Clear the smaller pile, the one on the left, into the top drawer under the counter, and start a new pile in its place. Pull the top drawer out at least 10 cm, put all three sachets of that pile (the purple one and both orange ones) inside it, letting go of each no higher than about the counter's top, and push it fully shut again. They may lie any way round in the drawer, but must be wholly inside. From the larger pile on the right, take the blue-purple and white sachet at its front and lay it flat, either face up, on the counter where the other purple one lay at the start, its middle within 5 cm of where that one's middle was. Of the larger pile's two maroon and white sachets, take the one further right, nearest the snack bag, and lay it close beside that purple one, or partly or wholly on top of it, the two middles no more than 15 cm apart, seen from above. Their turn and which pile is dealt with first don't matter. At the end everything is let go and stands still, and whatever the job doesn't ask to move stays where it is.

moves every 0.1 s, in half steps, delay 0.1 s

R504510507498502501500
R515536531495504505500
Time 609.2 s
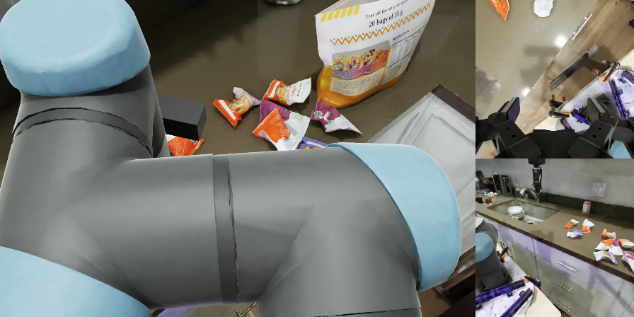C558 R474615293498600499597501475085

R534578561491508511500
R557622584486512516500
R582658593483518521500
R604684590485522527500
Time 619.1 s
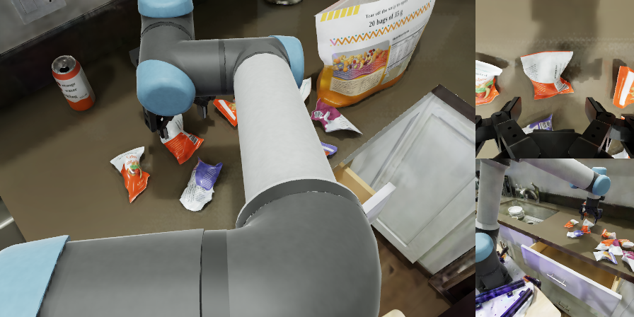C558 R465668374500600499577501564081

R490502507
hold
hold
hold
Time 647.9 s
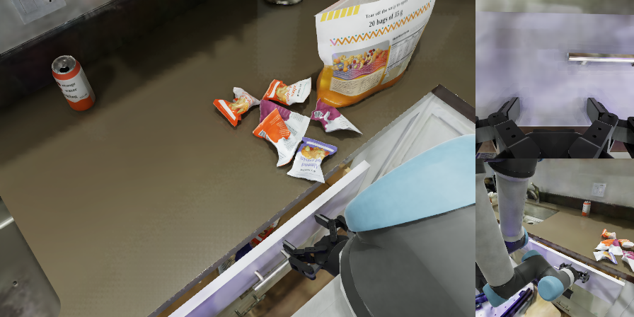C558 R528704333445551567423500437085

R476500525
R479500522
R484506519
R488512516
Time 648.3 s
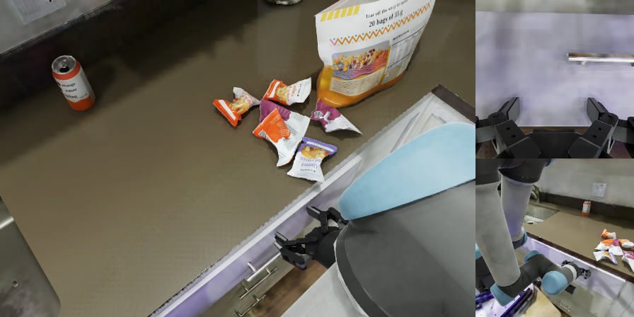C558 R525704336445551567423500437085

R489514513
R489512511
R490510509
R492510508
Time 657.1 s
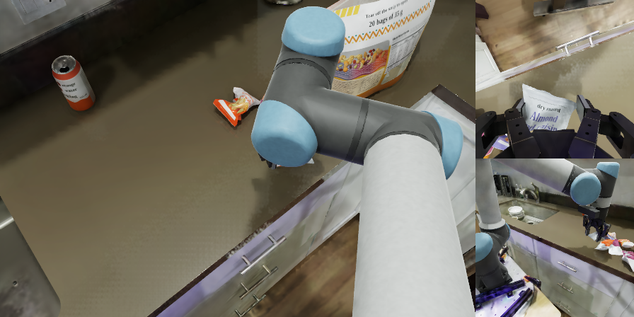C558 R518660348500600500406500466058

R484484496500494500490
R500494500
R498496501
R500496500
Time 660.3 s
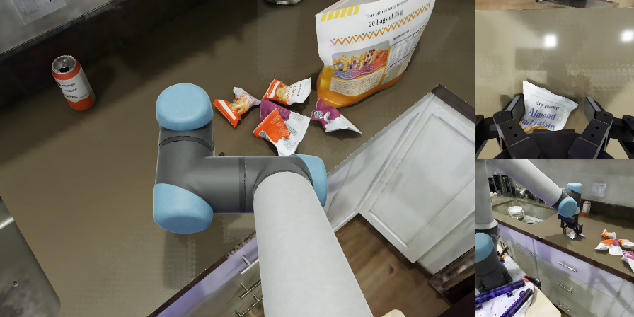C558 R479684338500600500421499439084

R500460500
R513436511507500502500
R526428520512498507500
R537436527515498510500
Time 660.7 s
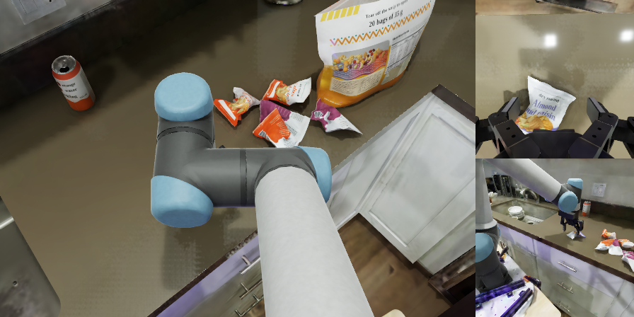C558 R481676339498600503421500439085

R537452527516496512500
R526474518510498507500
R512486507505500503500
R502496499
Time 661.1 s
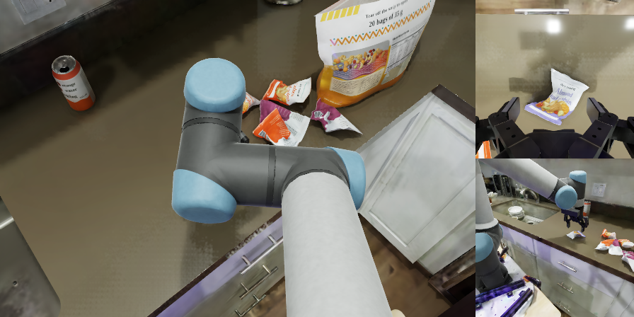C558 R485670342493599509422500438085

R502496501
R501496502
R501496502
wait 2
R522496525
R582490585501498504500
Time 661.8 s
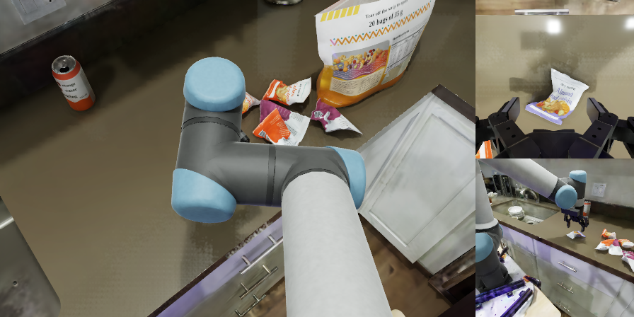C558 R485670343493599509422500438085

R668484655504498505500
R749488692506498507500
R680496626
R695506606505498505500
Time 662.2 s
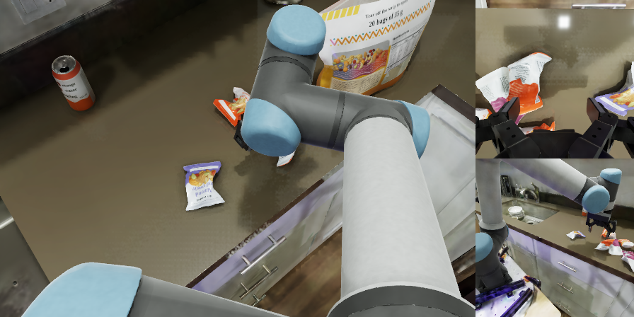C558 R521667372490599512422500437085

R698510586505498505500
R708510585505500503500
R600510532
R524506506
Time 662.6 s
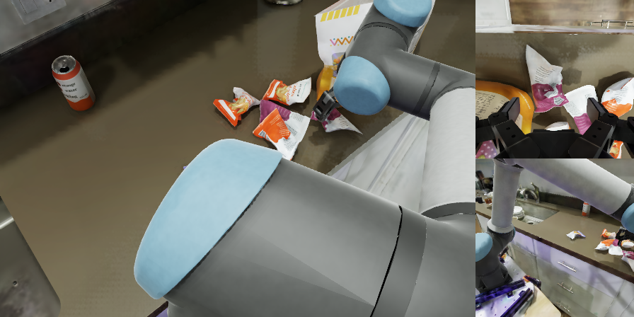C558 R550668384488598515422500437085

R499506498
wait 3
R498514501501502502500
R494526502
R492532502502504501500
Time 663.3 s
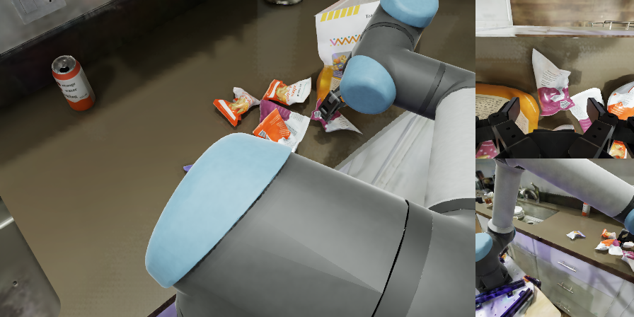C558 R550670384488598515422500437085

R494534502
R496534499
R498536499
R496536499
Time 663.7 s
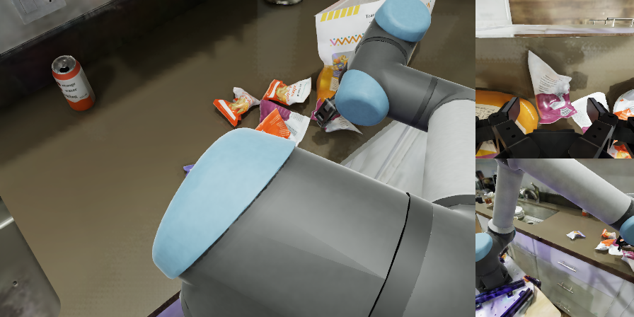C558 R549675384488598516421500438085

R496536501
R496526501
R498526501
R498528501
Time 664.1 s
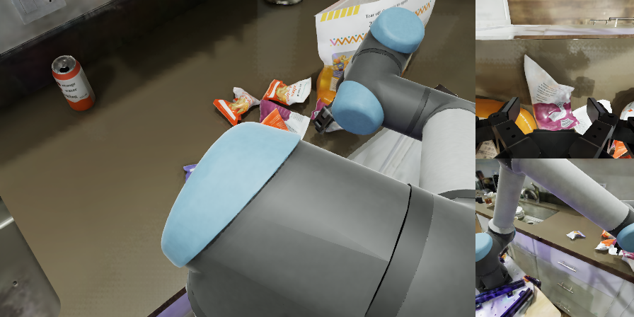C558 R549680384488598516421500438085

R498536499
R498522499501500502460
R498510499501500502460
R498502501501500502460
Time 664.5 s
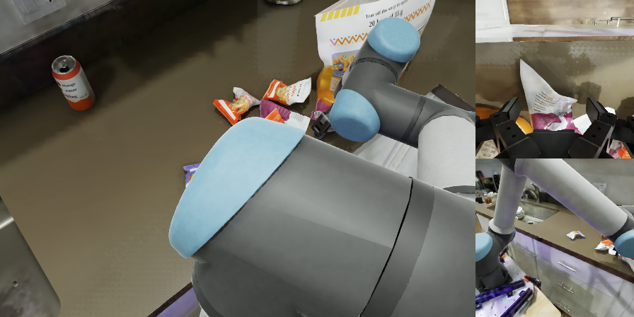C558 R549684384487598516421500438067

R498502501500500500460
R498502501500500500460
R499496496500500500460
R499500498500500500460
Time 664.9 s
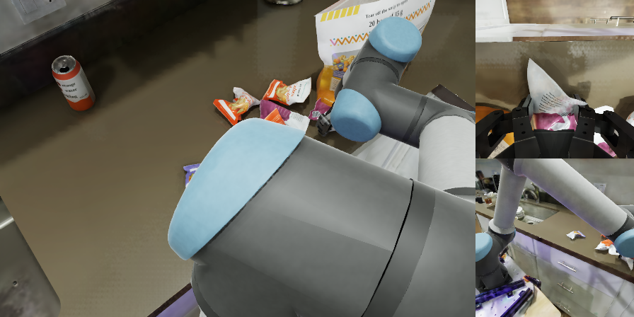C558 R549684384487598517421500439048

R499496496500500500460
R505494488
R509490481
R511488480
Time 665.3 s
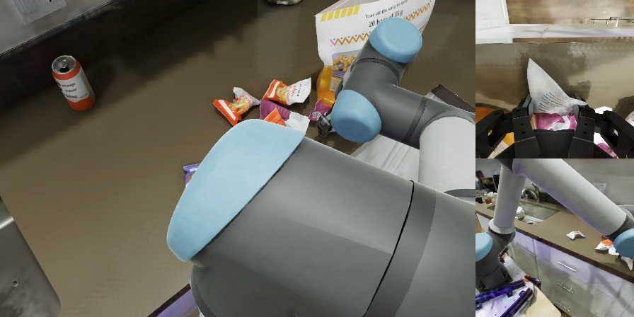C558 R549683382487598516421500439048

R506466490
R503444495
R486412496
R474398495
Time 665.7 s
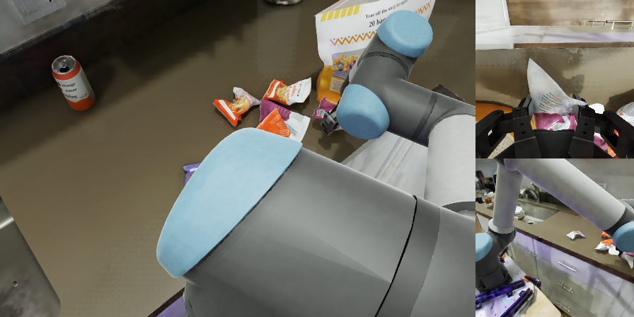C558 R550675380487598516421500439048

R443400489
R422414487
R406426483
R403426481
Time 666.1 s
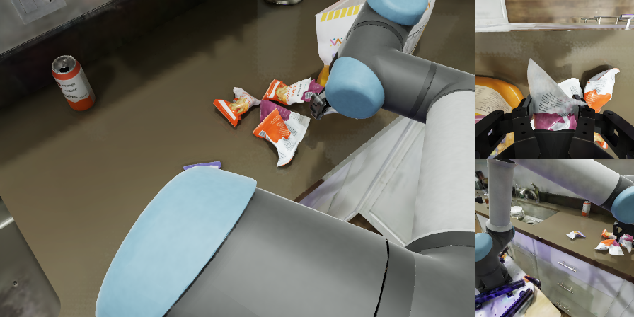C558 R537659378487598516421500439048

R419436483
R432446486
R462470492
R482486497
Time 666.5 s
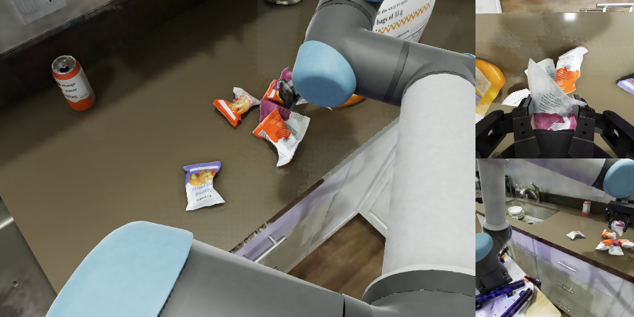C558 R525649376487598516421500439048

hold
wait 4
R469510502500490500490
R395544502500464500490
R298590492500432500490
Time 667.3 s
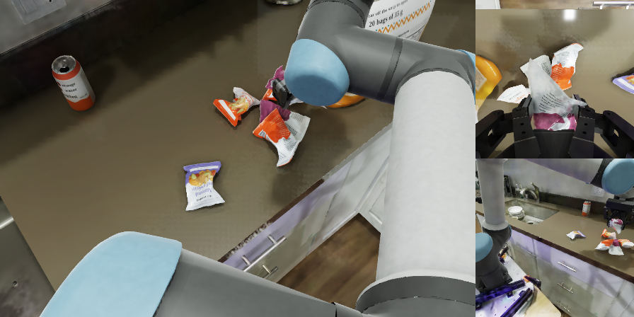C558 R519651376486598516426500433048

R227624466500406500490
R308588468498436501490
R316586449498436501490
R330582439498440501490
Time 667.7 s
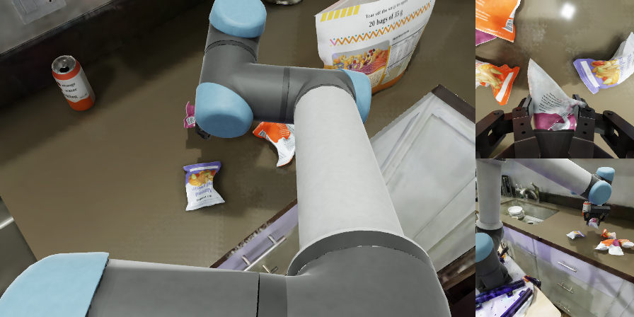C558 R481667371481598508461500408048

R327584432500436500490
R421540464500470500490
R480514489500492500490
R499506498
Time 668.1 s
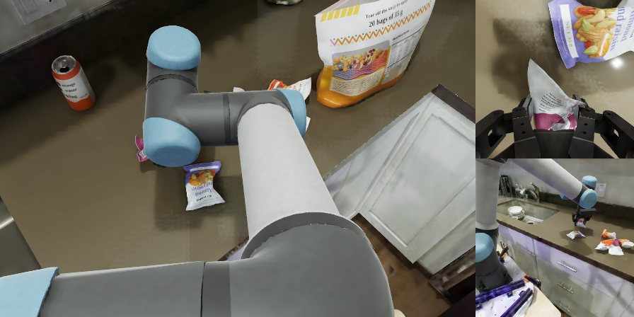C558 R460677363480598503488500401048

R499506498
R499506498
R499506498
R499504498
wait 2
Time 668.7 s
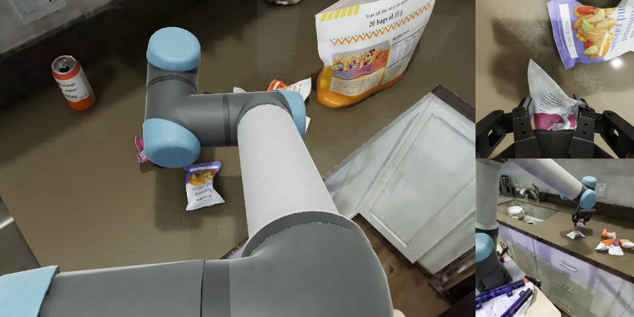C558 R460678362480598503488500401048

hold
R500512500
R500524500
R500534500
R500526500
R500512500500500500537
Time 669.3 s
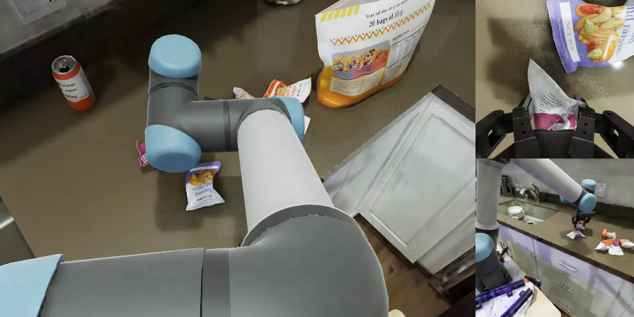C558 R460683362480598503488500401048

R500502500500500500537
R500500500500500500537
R500498500500500500529
R500472500500500500516
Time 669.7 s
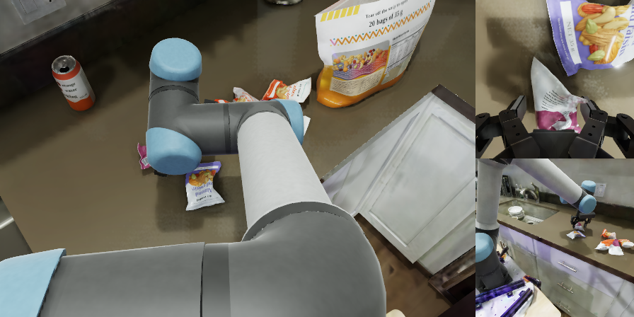C558 R460683362480598503488500401082

R500446500
R501408502
R501388502
R501374502
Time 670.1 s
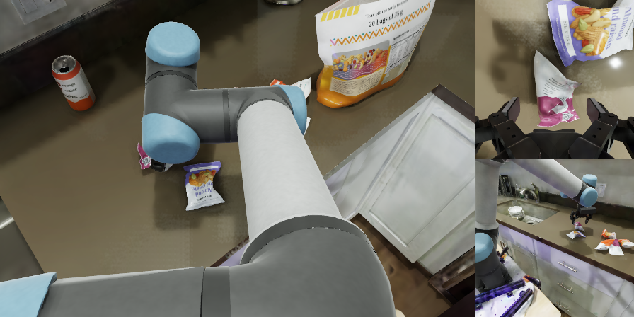C558 R460670362480598502488499401085

R501374502
R501390502
R501408502
R500448500
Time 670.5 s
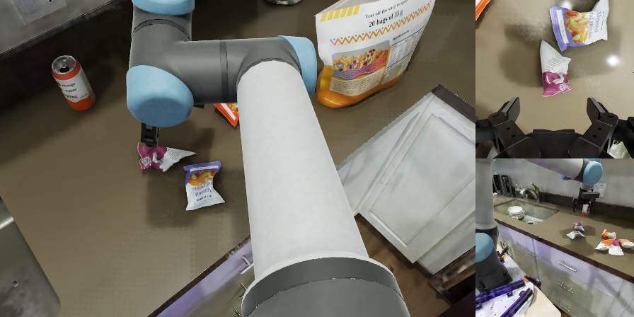C558 R460651362480598502488500401085

R500474500
R500492500
R500492500
R500492500
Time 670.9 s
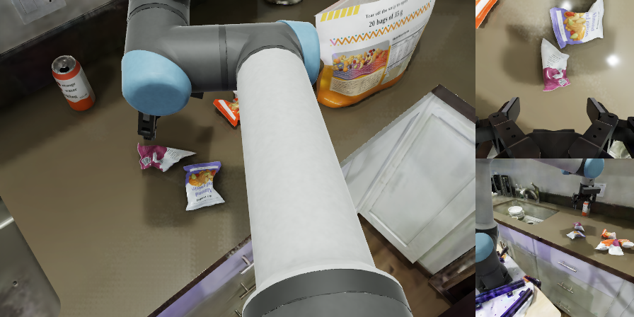C558 R460648362480598502488500401085

R500496500
hold
hold
hold
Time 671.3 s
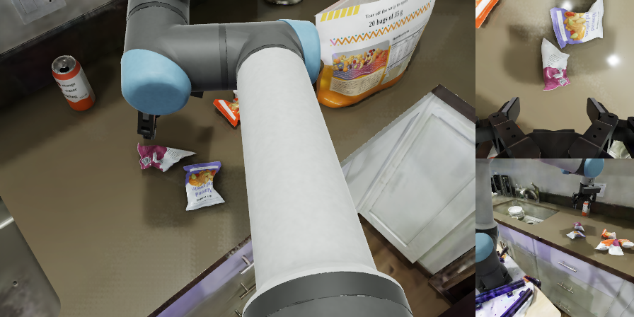C558 R460648362480598502488500401085

hold
hold
hold
hold
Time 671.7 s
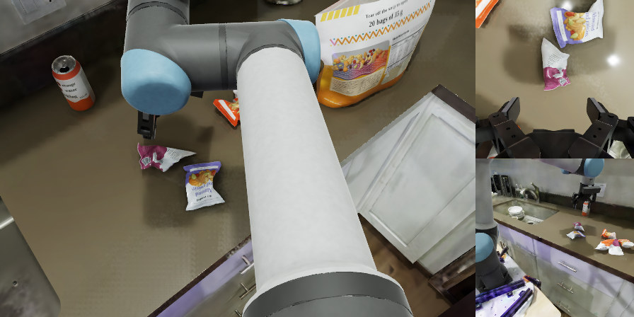C558 R460648362480598502488500401085

hold
hold
hold
hold
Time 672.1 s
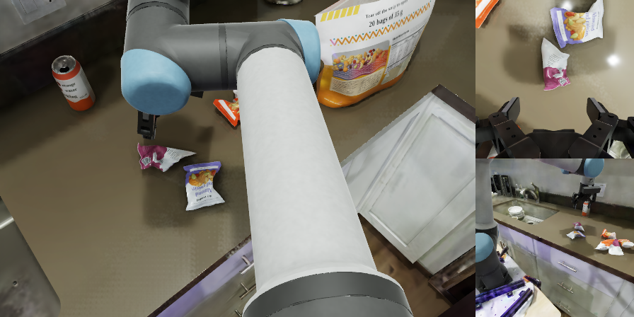C558 R460648362480598502488500401085

hold
hold
hold
hold
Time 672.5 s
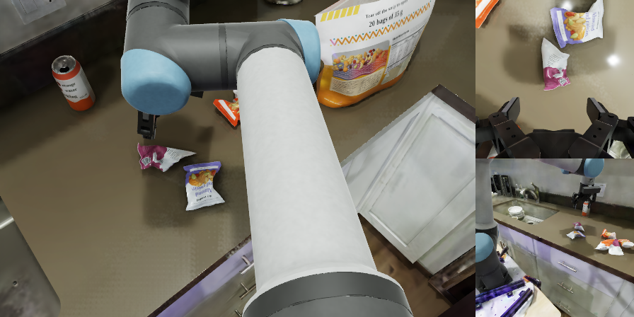C558 R460648362480598502488500401085

done
